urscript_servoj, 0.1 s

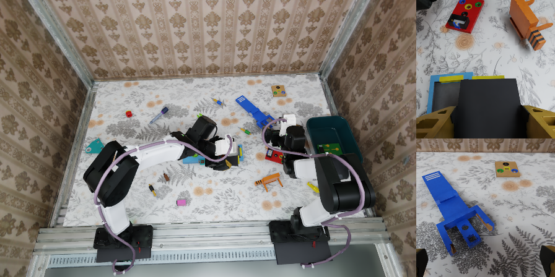R joints 2 89 22 42 3 1, 383 -286 89, 90 0 -43, 1 -100 2, 93. L joints -48 105 66 -13 30 38, 256 -73 96, 1 -72 -69, -100 3 -5, 51. Camera -138 -9 939, 49 1 -87, -3 -100 -2
servoj([0.0371, 1.5495, 0.3815, 0.7309, 0.0594, 0.0096]) # right
rq_move(0) # right
servoj([-0.8439, 1.8403, 1.1507, -0.2267, 0.5223, 0.6633]) # left
rq_move(114) # left

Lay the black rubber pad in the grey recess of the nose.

servoj([-0.8087, 1.9210, 1.2886, -0.3071, 0.4639, 0.7122]) # left
rq_move(150) # left
